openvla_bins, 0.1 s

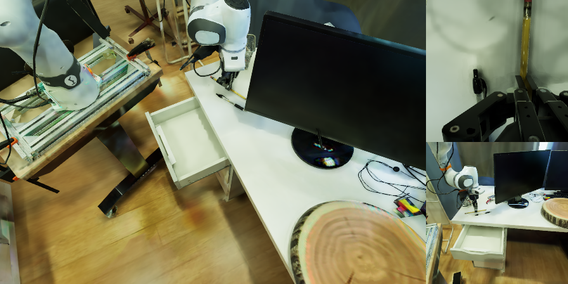R 62 -220 913, 1 45 89, 65 -68 34, 7. Camera 733, -1 -45 -89

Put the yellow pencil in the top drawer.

127 128 127 128 128 128 0
